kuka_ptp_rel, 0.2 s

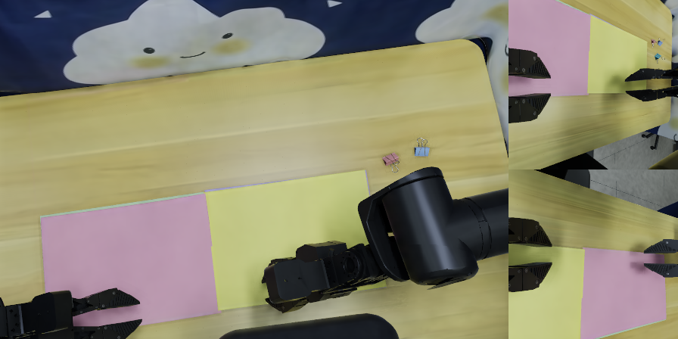R joints -58 -54 80 -151 -71 66 -2, 166 -10 66, -10 49 -87, 99 8 -7, 25. L joints 60 42 36 -140 4 9 -76, 158 227 70, 1 -66 -75, -100 -4 2, 24. Camera 156 25 1018, 22 -3 -98, -13 -99 0

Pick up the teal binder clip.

R: PTP_REL {A1 -5.25, A2 -3.72, A3 2.66, A4 -1.33, A5 10.34, A6 -0.46, A7 14.89}
R: GRIP(32.6)
L: PTP_REL {A1 -2.19, A2 0.28, A3 -0.85, A4 -1.49, A5 2.39, A6 6.51, A7 1.20}
L: GRIP(24.6)
